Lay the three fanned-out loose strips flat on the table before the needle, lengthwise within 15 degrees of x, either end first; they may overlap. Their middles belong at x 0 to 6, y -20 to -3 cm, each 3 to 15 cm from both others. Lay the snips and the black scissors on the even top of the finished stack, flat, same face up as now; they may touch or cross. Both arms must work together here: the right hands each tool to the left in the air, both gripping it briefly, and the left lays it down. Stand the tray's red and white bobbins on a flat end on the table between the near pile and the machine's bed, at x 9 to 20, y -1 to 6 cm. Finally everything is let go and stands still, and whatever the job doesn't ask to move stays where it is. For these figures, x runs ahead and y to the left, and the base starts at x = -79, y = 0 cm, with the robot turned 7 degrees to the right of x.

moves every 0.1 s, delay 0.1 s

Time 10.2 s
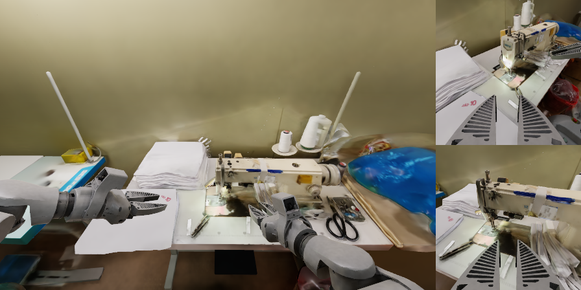C532 R534630353472552580595501533033e559602206 L449621347557563553568499427045e389577224 E500533

hold
R495503500498501500500
R490505500497502500500
R480510503494507499505
R470516503491510499505
R462519505490512499508
R458521506489513499506
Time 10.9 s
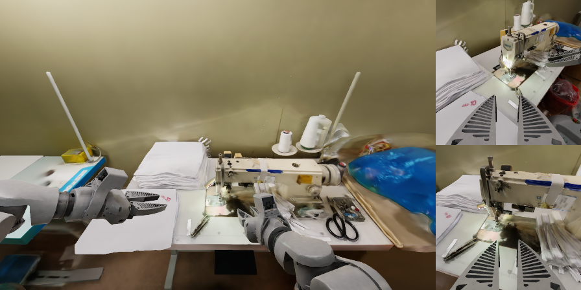C532 R521637353483563576598501520039e544601212 L449621347557563553568499427045e389577224 E500533

R454521504489512500506
R453521502490512500500
R454520498492511500500
R455516497495509501500
R458517493497508501500e491495508
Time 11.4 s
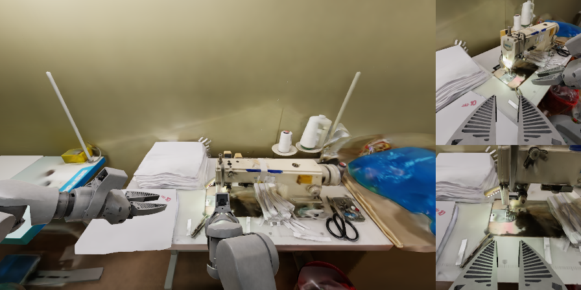C532 R498648352498575567600502500045e519591219 L449621347557563553568499427045e389577224 E500533

R462516493499507500500
R468513494500506500500
R472511494501505500500
R481507497501504500500
R488505498
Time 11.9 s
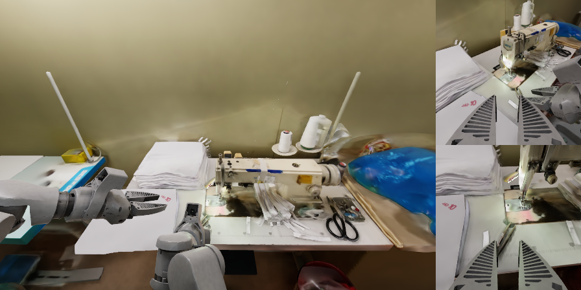C532 R483655348505575566600502490045e516590221 L449621347557563553568499427045e389577224 E500533

R494501500
R497500500
hold
hold
hold
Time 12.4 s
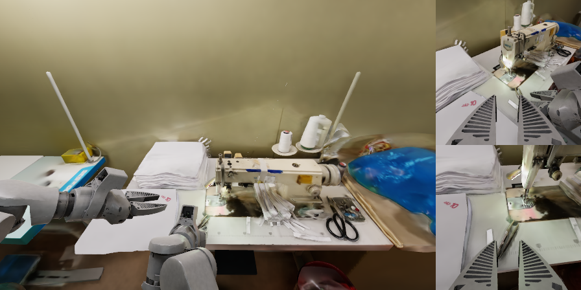C532 R482655348505575566599502490045e517591223 L449621347557563553568499427045e389577224 E500533

hold
R500503506501500500500
R500506513503500499500
R501510517504500499500
R504513519504501499500
R503512510501501500500
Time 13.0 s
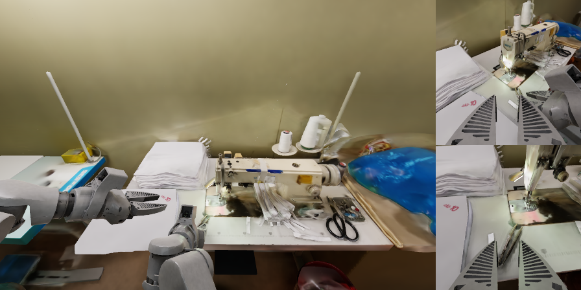C532 R481658354506572570599502490045e517592225 L449621347557563553568499427045e389577224 E500533

R502510501498500500500
R504508496
R506507494498500500500
R511507494498500500492
R515506495498500500492
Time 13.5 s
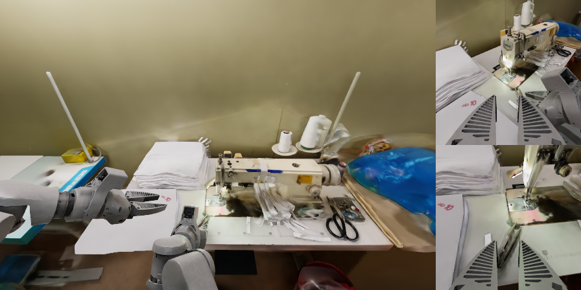C532 R483660354506573568599502489041e518593226 L449621347557563553568499427045e389577224 E500533

R513505495498500500490
R508506495498500500494
R504506495498499500495
R503506496
R503506496
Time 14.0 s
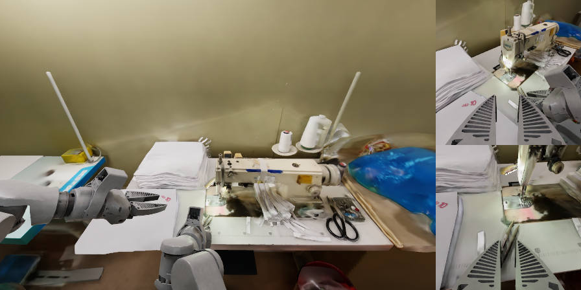C532 R486661352506574567599502490028e519593224 L449621347557563553568499427045e389577224 E500533

R503507495e496496496
R502506495498500500500e496496497
R502506495
R503504497498501500492
R504503498499501500492
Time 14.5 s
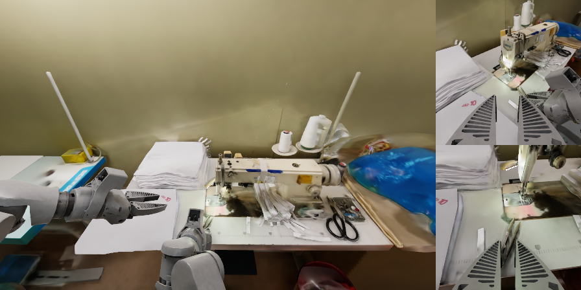C532 R486662351505575566599502489023e518592223 L449621347557563553568499427045e389577224 E500533

R503503499499500500486
R503504498499500499487
R503504498499500499488
R503504498499500500492
R503504498499500500492
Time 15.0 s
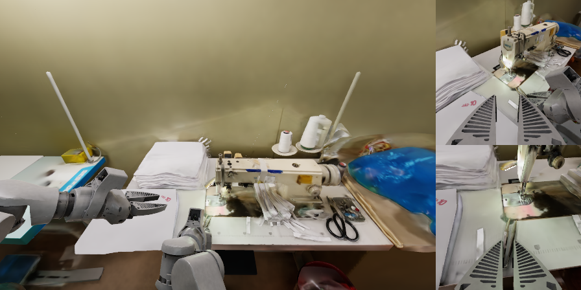C532 R486662351505575566599502489019e518592224 L449621347557563553568499427045e389577224 E500533

R503504499499500499492
R503504499
R502504498
R502503498
R503503498
R503504498
R503503499
R503503499
R503497498
R503491499500500500490
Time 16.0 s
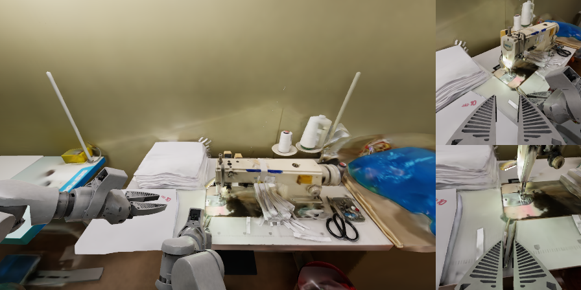C532 R486662351506575566599502490019e519593223 L449621347557563553568499427045e389577224 E500533

R504484500501498500490
R504480499502496500490
R511482500503487500490
R518485501504480501490
R530487502505476499490
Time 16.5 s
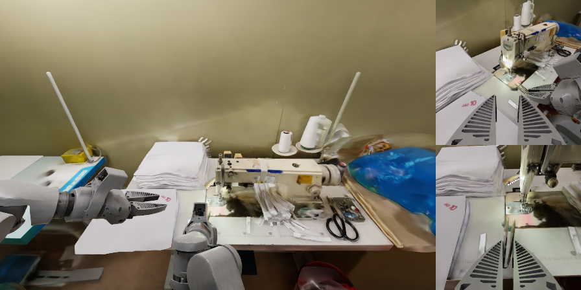C532 R490653352493572569600504506018e530598223 L449621347557563553568499427045e389577224 E500533

R533485504506473499490
R533485504506472499490 L506501500500503500500
R531485504505473498490 L512502500500506500500
R529488502503473497490 L526503501500512502500
R526489502502473498490 L538503501500517503500e484480538
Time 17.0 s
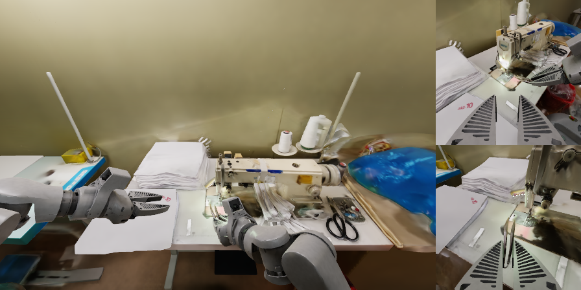C532 R502646353458567561585504553018e568606233 L454622346561564547561499421045e388574231 E500533

R526490502502473497490 L545501503500521503500e483474551
R525490503502472497490 L546502505500523504500
R526490504501471497490e578453543 L542498508501522505500
R528488505501471496490 L537494511502520504500
R526488504501470495490 L536493513503518503500
